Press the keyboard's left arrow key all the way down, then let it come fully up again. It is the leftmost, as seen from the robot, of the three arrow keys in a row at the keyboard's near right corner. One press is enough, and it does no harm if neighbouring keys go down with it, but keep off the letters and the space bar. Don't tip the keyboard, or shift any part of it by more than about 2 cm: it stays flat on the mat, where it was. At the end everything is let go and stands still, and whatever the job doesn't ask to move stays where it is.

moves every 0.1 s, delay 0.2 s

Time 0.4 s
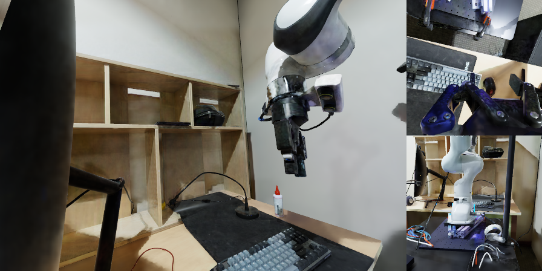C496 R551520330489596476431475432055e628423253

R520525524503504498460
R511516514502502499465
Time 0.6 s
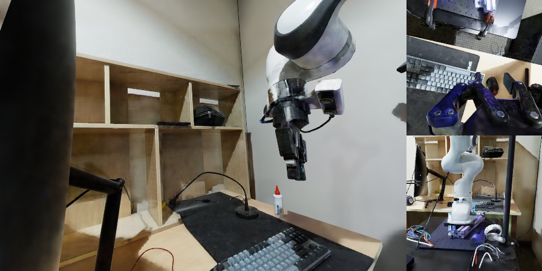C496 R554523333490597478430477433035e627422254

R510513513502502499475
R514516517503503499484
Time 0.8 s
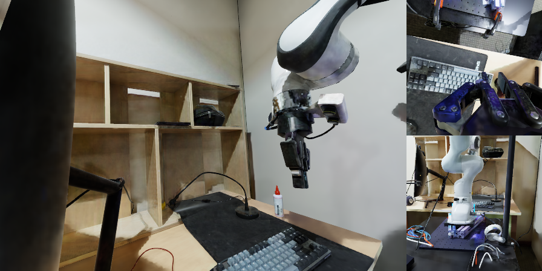C496 R557527337491597479428479434015e625421255

R520525523503504498494
R511517514
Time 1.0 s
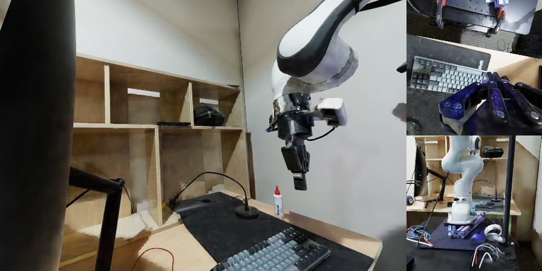C496 R560530340491598482426481435000e624421256

R510514513502501499500
R514517517503503499500
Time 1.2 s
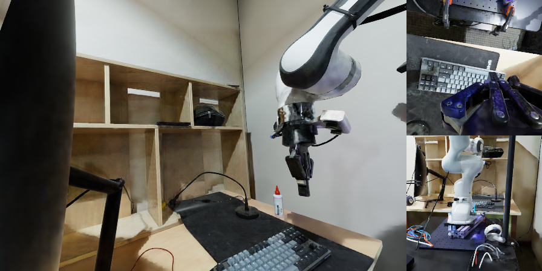C496 R563535344492598483425482436000e622420258

R520526522503504498500
R511517513
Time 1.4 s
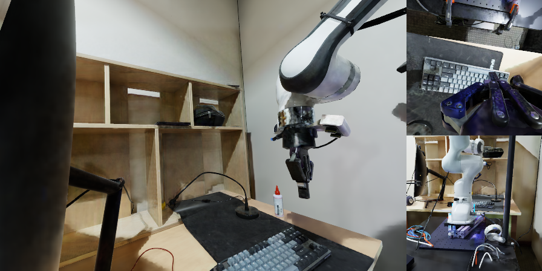C496 R566537347492599485423484438000e620419261

R509514513502502499500
R513517517503503499500
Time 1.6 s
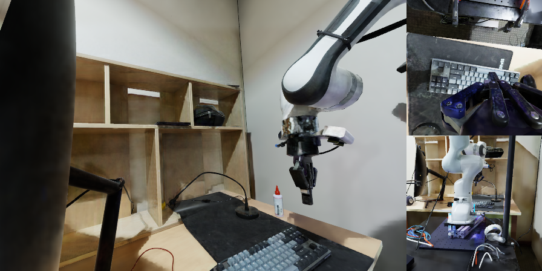C496 R569542350493599486422486439000e619419263

R519527522503504498500
R510518513
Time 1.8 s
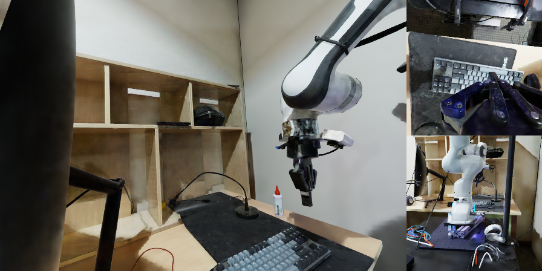C496 R571545353493599488421488440000e616418267

R509515512502502498500
R512518515502503498500
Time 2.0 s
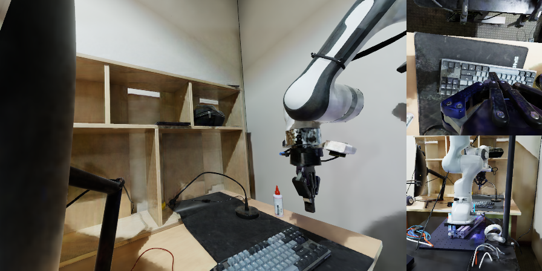C496 R574550357494599490419489442000e614417270

R518529520503504498500
R510519514
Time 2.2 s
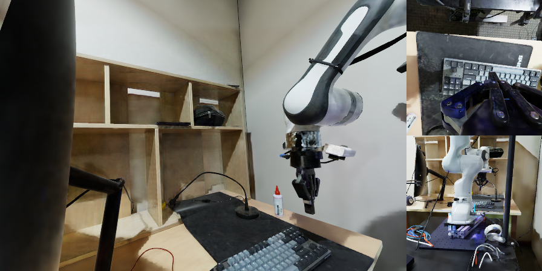C496 R576553359496600491418491444000e612417275

R508516512502502499500
R510520513502503499500
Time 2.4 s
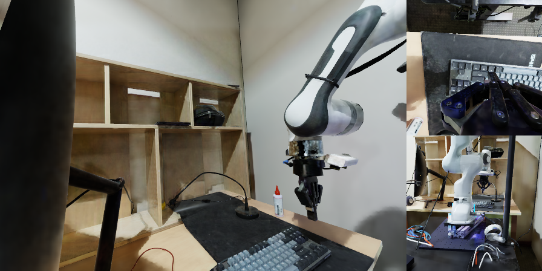C496 R579559363496600493417493445000e610417279

R514529517503504498500
R509520512502502499500
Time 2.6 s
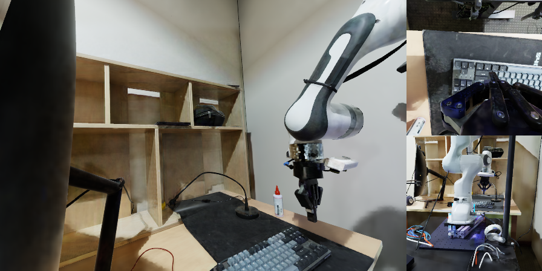C496 R581562365497600494415494447000e607418284

R503513507502501499500
R503513505501502499500
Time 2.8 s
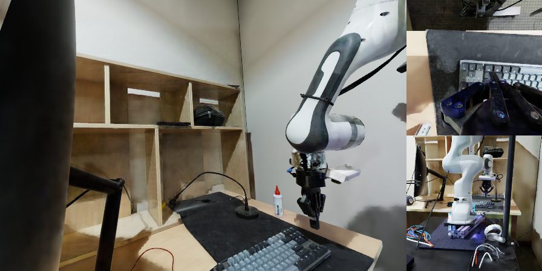C496 R583567368498600496414497448000e605419289

R505518505
R504514505501502499500
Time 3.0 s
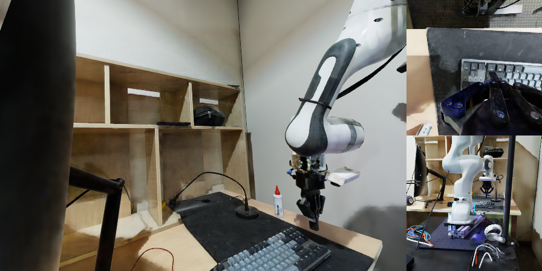C496 R584569368499600497414498449000e603419292

R502508505
R502507503
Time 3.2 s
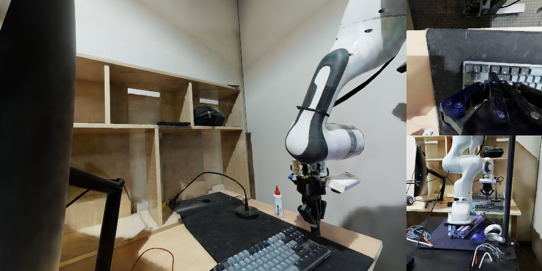C496 R585573369500600497413498450000e602420295

R502508502501501500500
R502508503
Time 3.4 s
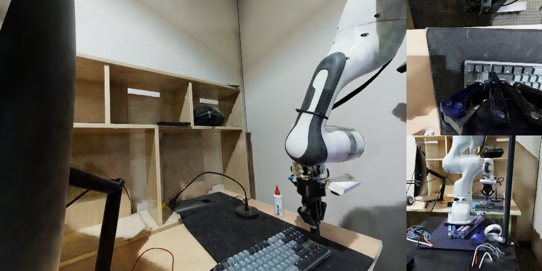C496 R585574370500600498413499451000e601421297

R502508502501501500500
R501507503
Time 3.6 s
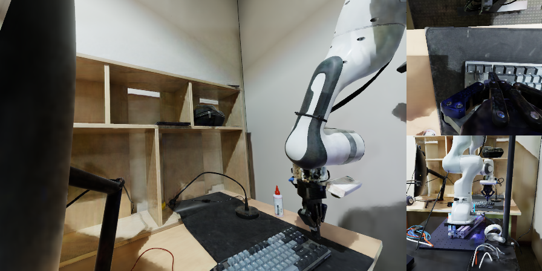C496 R585575370500600499413499451000e600421298

R500504502
hold
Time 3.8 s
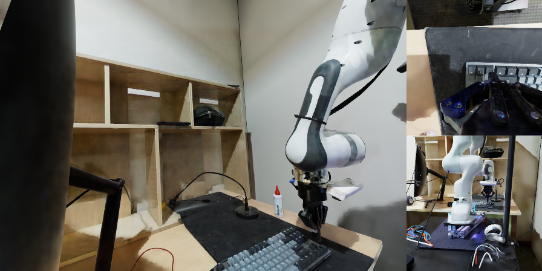C496 R586577370500600499412499452000e599422300

hold
hold
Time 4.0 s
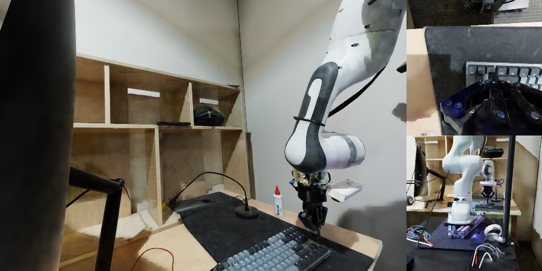C496 R586577371500600499412499452000e599422300

R501503500
R501506500
R501509500
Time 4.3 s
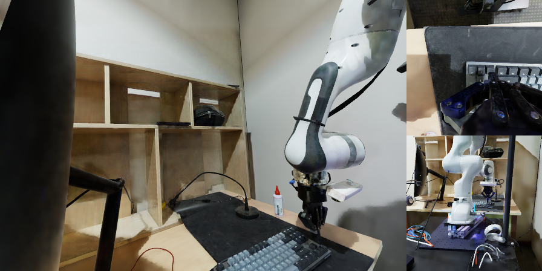C496 R586577371500600499412499452000e599422300

R500508500
R500507501
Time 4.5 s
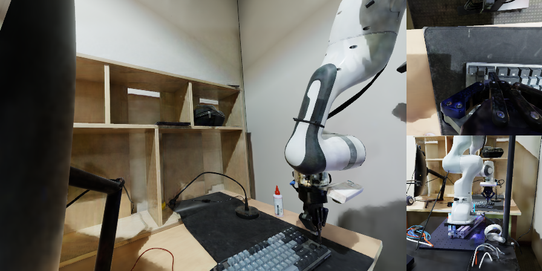C496 R586579370500600499412499452000e598423302

R500507501
R500508501
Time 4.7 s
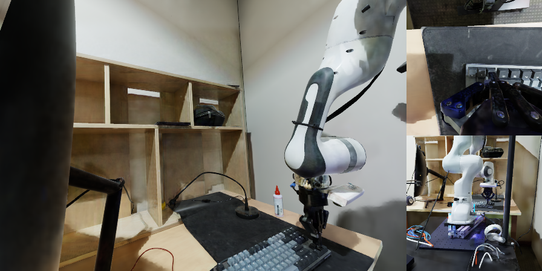C496 R586580370500600499412499452000e597423303

R499508500
R500507501
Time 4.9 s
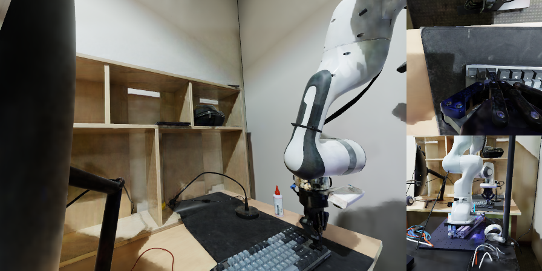C496 R586582370500600499412499452000e596424304

R500506501
R500505501
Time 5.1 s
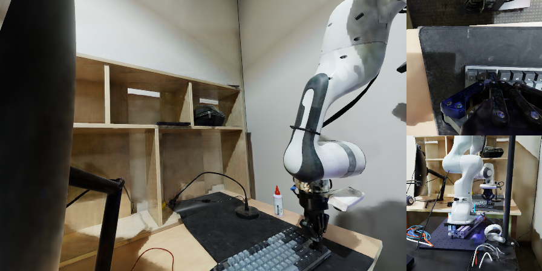C496 R586583370500600499412499452000e596425306

R499504501
R500504501
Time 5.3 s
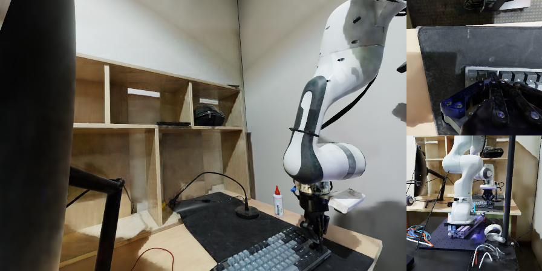C496 R586584370500600499412499452000e595425307

R501504501
R500504501
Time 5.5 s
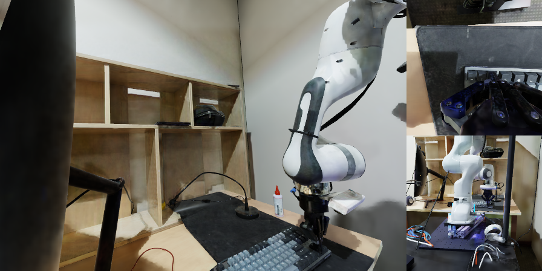C496 R586585370500600499412499452000e595425307

R500505500
R500500500
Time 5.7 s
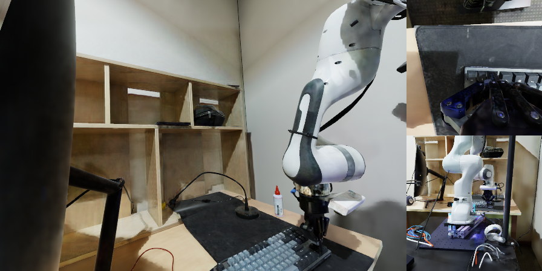C496 R586585370500600499412499452000e595426308

hold
hold
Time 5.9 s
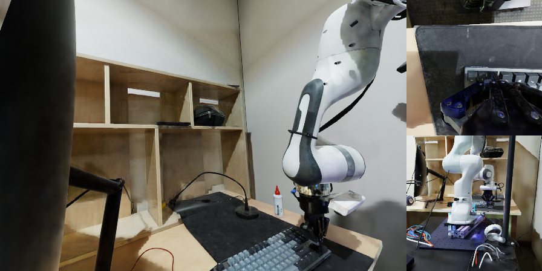C496 R586585370499600499412499452000e595426308

hold
R500494500
R500488500
R500479499
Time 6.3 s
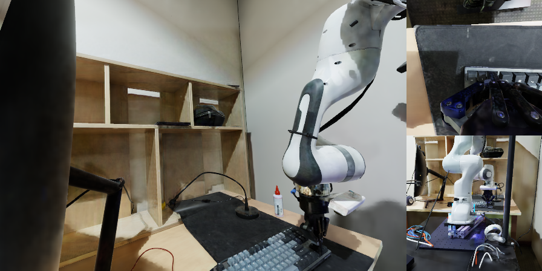C496 R586585370500600499412499452000e595425307

R500476498
R500485498
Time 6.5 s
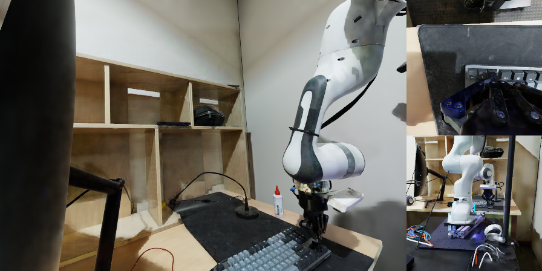C496 R586581371500600499412499452000e597424304

R501496499
R501502499
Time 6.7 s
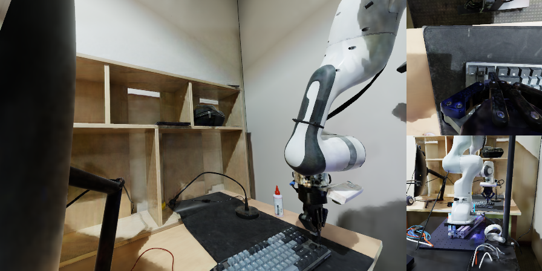C496 R586577370500600499412499452000e599422301

hold
hold
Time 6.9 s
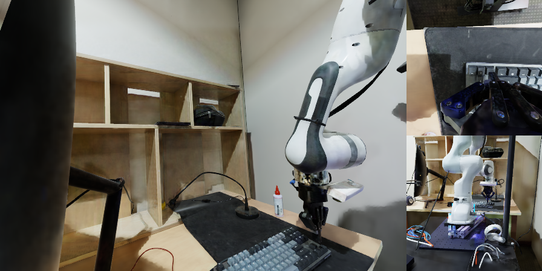C496 R586577370500600499412499452000e599422300

hold
R500487500500500500540
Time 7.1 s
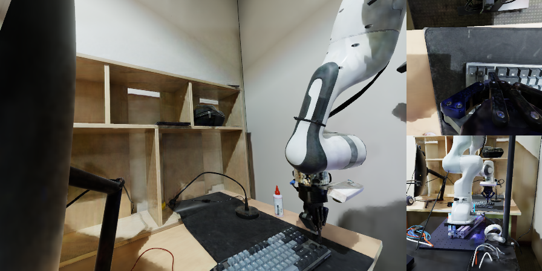C496 R586577370500600499412499452000e599422300

R500475500500500500540
R500462499500500500540
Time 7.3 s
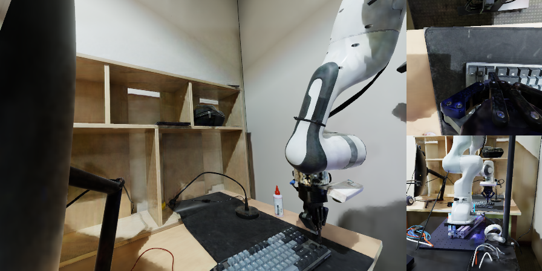C496 R586576371500600499412500452003e600421298

R501461498499500500540
R501467498499500500540
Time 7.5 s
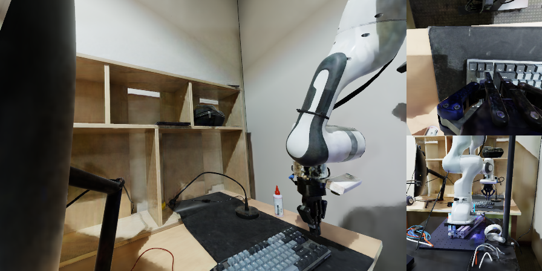C496 R586568371499600500412499452022e604419292

R502472499499500500540
R502486499500500499540
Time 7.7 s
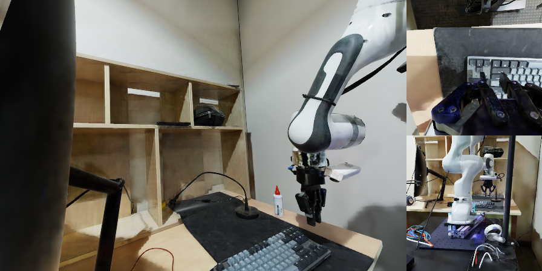C496 R585561371499600499412499452040e608418286

R501496499500500499538
R500502499500500500529
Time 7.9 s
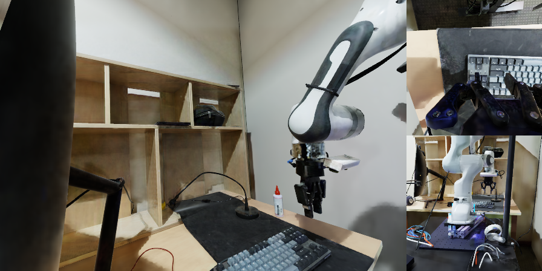C496 R586557371499600499412499452059e609418282

R500501500500500500520
R501501500500500500510
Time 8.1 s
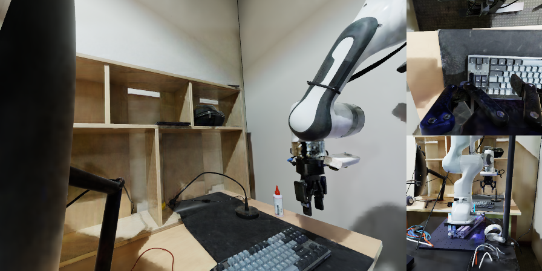C496 R586557370500600499412499452077e610418282

hold
hold
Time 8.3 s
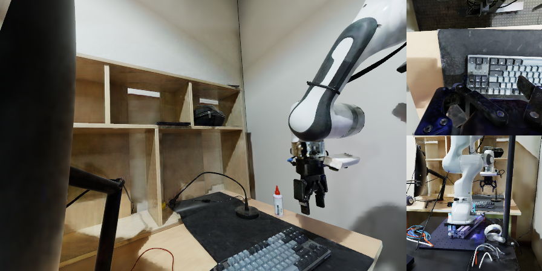C496 R586557370499600499412499452088e610418282

hold
hold
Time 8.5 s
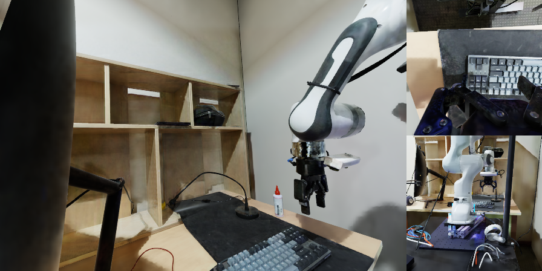C496 R586557370499600499412499452087e610418282

hold
hold
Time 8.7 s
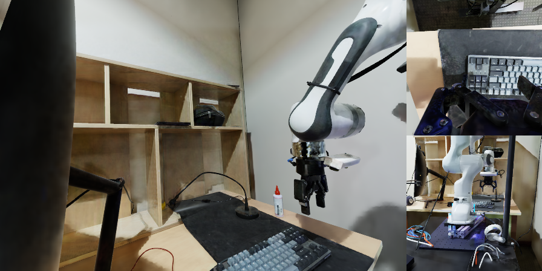C496 R586557370500600499412499452087e610418282

hold
hold
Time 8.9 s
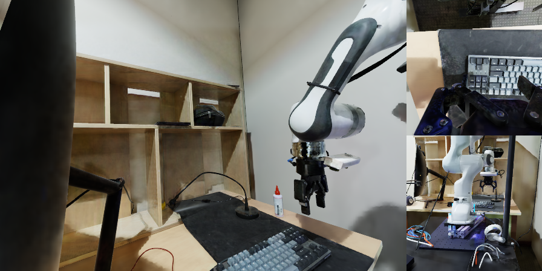C496 R586557370500600499412499452087e610418282

hold
hold
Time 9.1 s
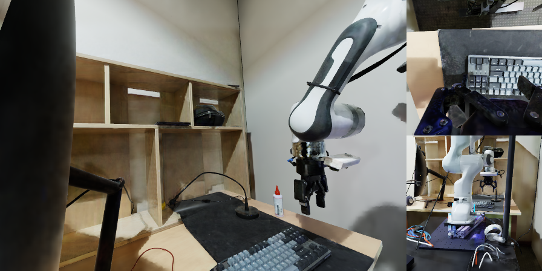C496 R586557370500600499412499452087e610418282

hold
hold
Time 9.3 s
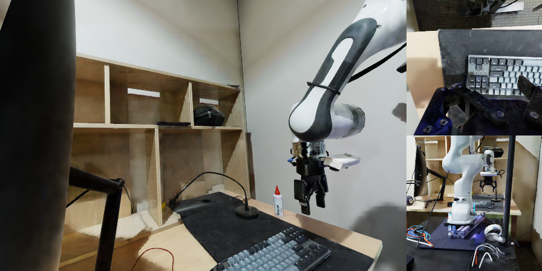C496 R586557370500600499412499452087e610418282

hold
hold
